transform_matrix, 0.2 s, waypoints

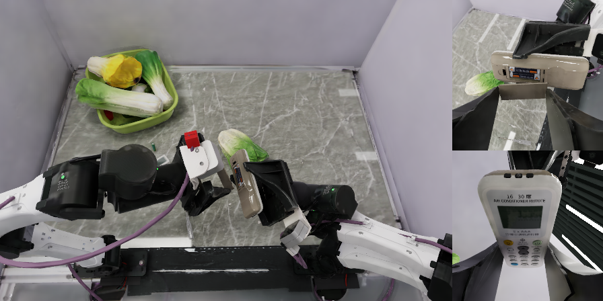R 86 -42 397, -16 86 49, 9 -48 87, 49. L 71 4 434, 37 -89 -26, -93 -35 -11, 56. Camera -186 11 961, 51 -3 -86, -2 -100 3
right matrix: -0.983 0.092 -0.159 0.086 -0.183 -0.479 0.858 -0.042 0.003 0.873 0.488 0.397; gripper: 0.049
left matrix: -0.006 -0.928 0.371 0.071 -0.285 -0.354 -0.891 0.004 0.959 -0.111 -0.262 0.434; gripper: 0.056

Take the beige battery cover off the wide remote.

right matrix: -0.983 0.093 -0.159 0.086 -0.184 -0.478 0.859 -0.042 0.004 0.873 0.487 0.397; gripper: 0.006
left matrix: -0.003 -0.932 0.363 0.072 -0.280 -0.347 -0.895 0.005 0.960 -0.105 -0.260 0.435; gripper: 0.051
